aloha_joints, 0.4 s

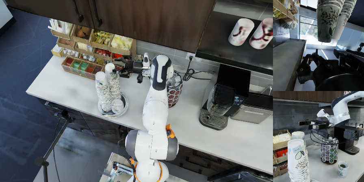R joints 53 3 -41 -108 91 87 -121, 489 390 467, -25 97 1, -95 -25 -16, 71. Camera -126 11 1337, 49 19 -85, 36 -93 0
[0.928, 0.058, -0.718, -1.878, 1.593, 1.515, -2.113, 0.81]

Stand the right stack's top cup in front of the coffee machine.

[0.933, 0.086, -0.705, -1.899, 1.667, 1.499, -2.082, 0.81]
